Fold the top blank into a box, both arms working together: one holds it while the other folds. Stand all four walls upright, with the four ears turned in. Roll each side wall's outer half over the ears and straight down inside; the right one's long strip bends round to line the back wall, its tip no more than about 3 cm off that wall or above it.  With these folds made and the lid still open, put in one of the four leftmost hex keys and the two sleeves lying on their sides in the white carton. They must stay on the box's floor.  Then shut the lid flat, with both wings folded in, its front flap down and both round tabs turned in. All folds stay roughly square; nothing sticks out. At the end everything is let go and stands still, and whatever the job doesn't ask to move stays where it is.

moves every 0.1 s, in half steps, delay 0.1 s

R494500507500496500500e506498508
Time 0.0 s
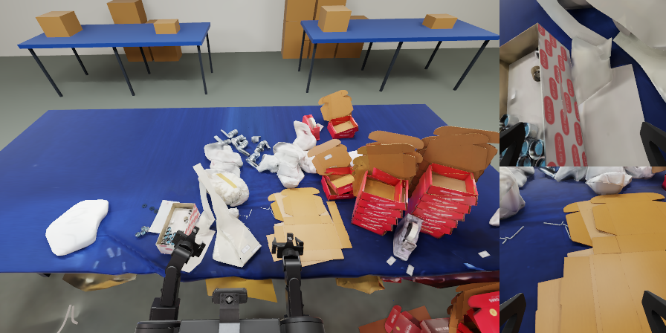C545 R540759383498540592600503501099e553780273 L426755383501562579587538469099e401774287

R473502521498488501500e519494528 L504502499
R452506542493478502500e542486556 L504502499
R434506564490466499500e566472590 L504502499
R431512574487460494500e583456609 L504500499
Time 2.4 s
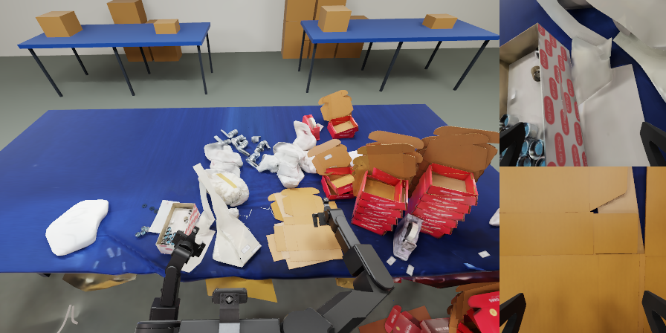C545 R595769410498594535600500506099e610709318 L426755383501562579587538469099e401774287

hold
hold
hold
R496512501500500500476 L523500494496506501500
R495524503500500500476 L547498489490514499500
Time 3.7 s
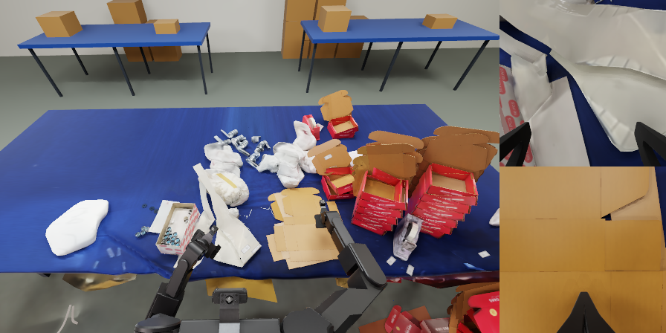C545 R592777413497593536600501506000e607713321 L449755379518574565580528446089e396767302

R505550483 L559494482491522508495
R504548478 L560496480490520505500
R497536453 L559498482489518503495e489436568
R488526432 L554498485490518505500
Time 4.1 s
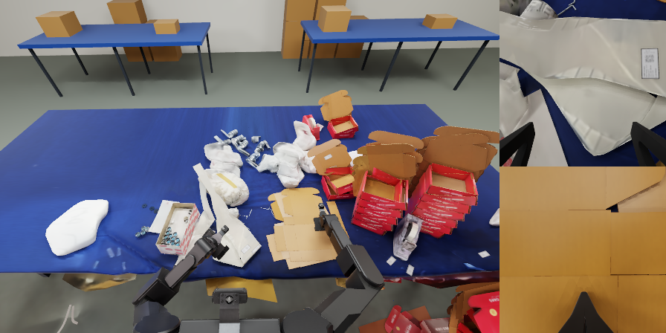C545 R592784413498593537600500505000e606715321 L463753376525580555571523434082e387752318

R481528409494498500500 L550500487488518505495
R474528403494498500500 L557504483487518502500
R468528401494496500500 L557504490489516503495
R463528400491496502500 L562504489487516500500
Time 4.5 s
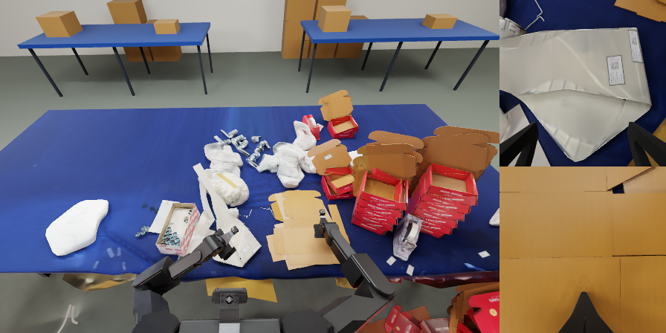C545 R590784402500592539600499502000e611715313 L473752372530584546562520424076e389742329

R463528400491496502500 L559506490487514502495e534464549
R463526400491494502500 L557506490487514502500e534460549
R461526397489494501500 L554502493489516503495
R464528396489496501500 L555504491487516502500
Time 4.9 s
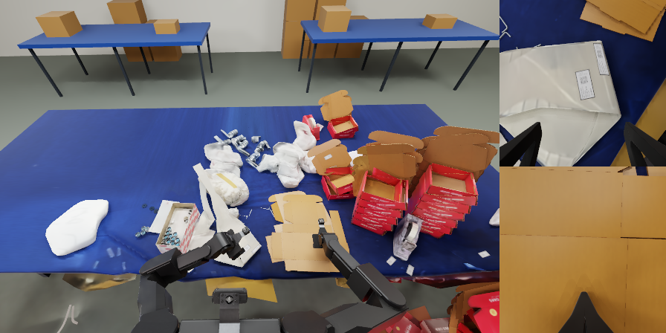C545 R586784388501592539600499501000e616713304 L485751370534587534552512416070e395735338

R461526397491496502500 L553508490485516502494e535466537
R462526395489494501500 L550508492487514502500e530454540
R470518425489494501500 L539506501492512506495
R481508457489494501500 L546514493487514502500
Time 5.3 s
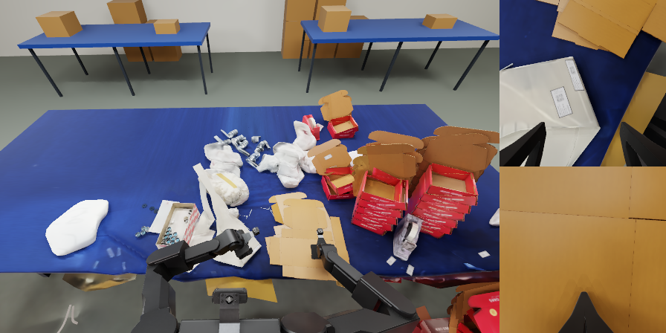C545 R582784375501592539600498501000e619711297 L495751367537590522542505409063e402729345

R488492476493496502500 L548520491492512498500e531478522
R492476479496498501500 L546520493498506493500e524474519
R496444470 L539518495504506495495
R503418461 L545522490500508492495
